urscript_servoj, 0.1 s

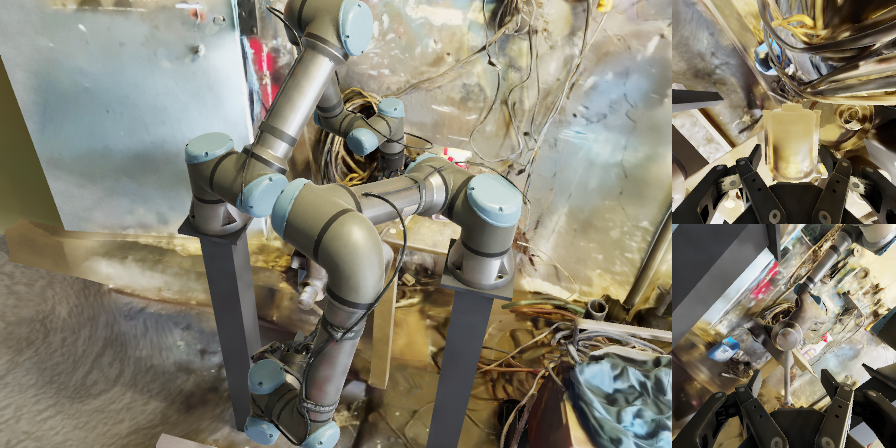R joints 61 -161 -88 -109 64 -230, -147 39 34, 100 -4 0, -3 -66 75, 88. L joints -115 -137 -114 -15 88 -81, 447 -34 27, 7 -5 -100, 83 -56 9, 87. Camera -1098 -297 1243, 73 21 -66, 28 -96 0
servoj([1.0635, -2.8110, -1.5325, -1.9088, 1.1152, -4.0129]) # right
rq_move(0) # right
servoj([-2.0050, -2.3885, -1.9876, -0.2687, 1.5332, -1.4168]) # left
rq_move(1) # left

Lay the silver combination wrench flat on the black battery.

servoj([-2.0040, -2.3695, -1.9935, -0.2815, 1.5328, -1.4161]) # left
rq_move(0) # left
